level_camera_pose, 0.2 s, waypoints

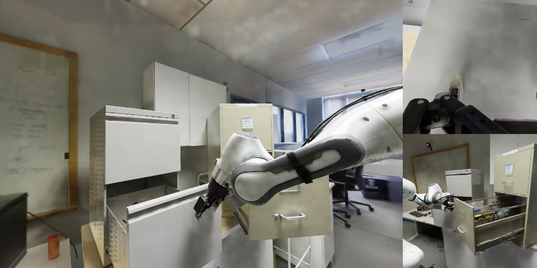R 7 298 591, -37 85 38, -70 1 -71, 84. Camera 538, 0 -3 100, 100 2 0
R502574398463585538430501429084

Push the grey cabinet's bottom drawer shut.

R487571410461584538431500428084
